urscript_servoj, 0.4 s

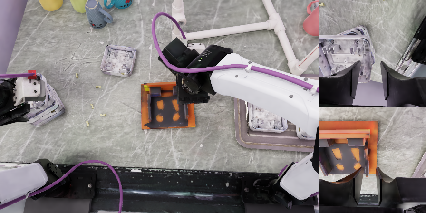R joints 47 103 73 -47 14 42, 248 -61 73, 32 0 -95, 6 -100 2, 30. L joints 33 79 60 -78 20 108, 188 390 125, 11 -35 -93, -96 -27 -1, 46. Camera -2 7 706, 34 3 -94, 3 -100 -2
servoj([0.8280, 1.7917, 1.2658, -0.8285, 0.2389, 0.7296]) # right
rq_move(165) # right
servoj([0.5710, 1.3750, 1.0548, -1.3681, 0.3574, 1.8801]) # left
rq_move(119) # left

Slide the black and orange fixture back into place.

servoj([0.8358, 1.7949, 1.2811, -0.7917, 0.2676, 0.7520]) # right
rq_move(117) # left
